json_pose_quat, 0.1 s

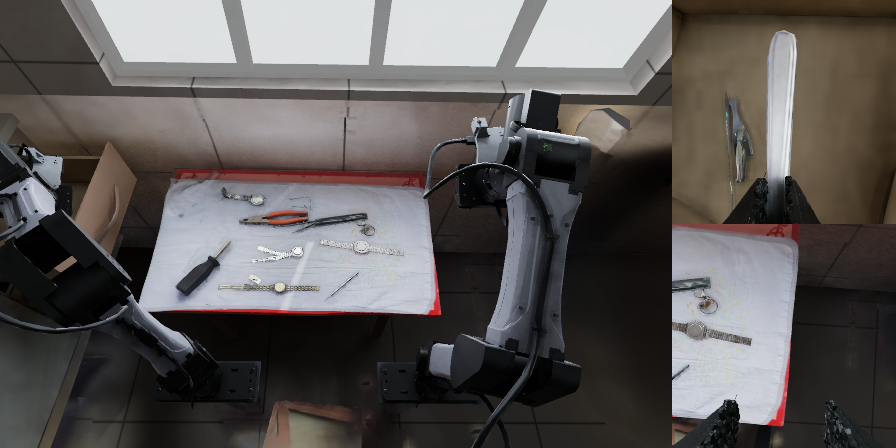R 272 -270 314, 44 2 -90, 3 -100 0, 43. L 342 598 163, 42 47 -77, 23 -88 -42, 11. Camera -117 -25 856, 51 -1 -86, 0 -100 1
{"right": {"position": [0.272, -0.270, 0.314], "rotation": [0.005, -0.973, -0.017, -0.228], "gripper": 0.043}, "left": {"position": [0.342, 0.598, 0.163], "rotation": [0.237, -0.939, -0.060, -0.241], "gripper": 0.011}}

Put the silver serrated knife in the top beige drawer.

{"right": {"rotation": [0.005, -0.974, -0.017, -0.228], "gripper": 0.044}, "left": {"position": [0.353, 0.656, 0.147], "rotation": [0.289, -0.914, -0.069, -0.275], "gripper": 0.000}}
